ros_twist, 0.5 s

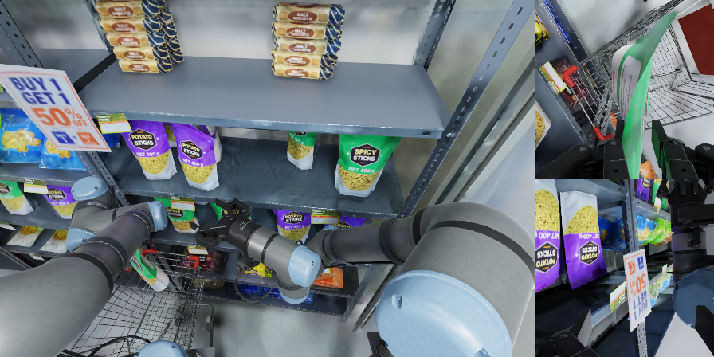R 319 212 230, 62 78 -10, -78 62 8, 88. L 382 514 -15, 1 5 -100, -78 62 2, 25. Camera -115 59 801, 69 -3 -73, -8 -100 -3

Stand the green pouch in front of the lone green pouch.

right_twist: {linear: {x: 0.000, y: 0.000, z: 0.000}, angular: {x: 0.00, y: 0.00, z: 0.00}}
right_gripper: {position: 0.088}
left_twist: {linear: {x: 0.038, y: -0.161, z: 0.252}, angular: {x: -0.02, y: 0.06, z: 0.06}}
left_gripper: {position: 0.000}
